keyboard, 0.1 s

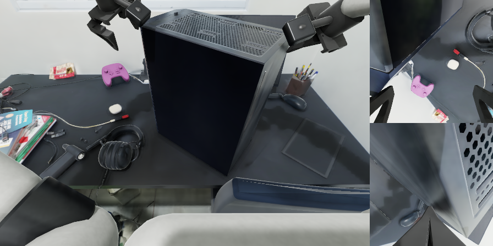R 268 200 452, -28 80 53, -33 -60 73, 0. L -170 199 543, 10 94 33, -53 33 -78, 90. Base. Camera 610, 0 72 70, 100 0 0

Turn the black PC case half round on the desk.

R> d3 f4 w8 L> a2 r1 s5 e1 x1
